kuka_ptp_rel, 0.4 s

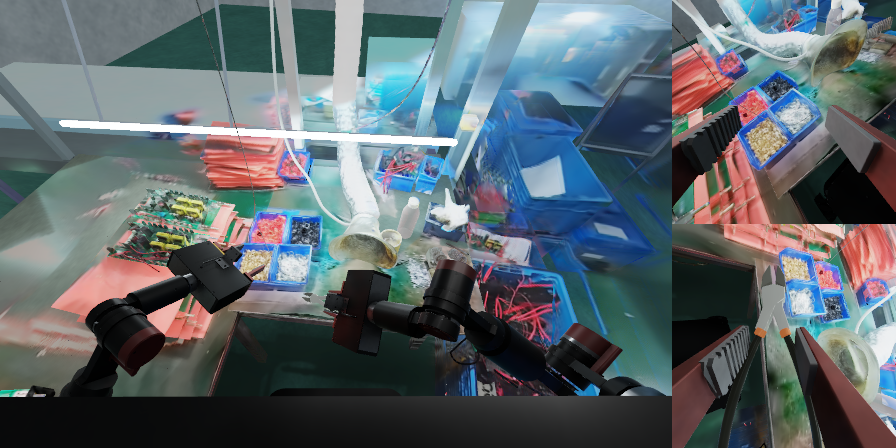R joints 132 -87 -142 -108 28 88 -15, 362 6 234, 44 49 -75, 90 -24 37, 35. L joints -75 -85 128 -137 10 67 13, 466 208 253, 70 -42 -57, -63 -74 -23, 70. Torso joints 661. Base. Camera 109 -3 817, 64 0 -77, 0 -100 0

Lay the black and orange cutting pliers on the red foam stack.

R: GRIP(0.0)
L: PTP_REL {A1 -17.42, A2 -1.47, A3 13.14, A4 2.52, A5 -16.11, A6 20.56, A7 15.11}
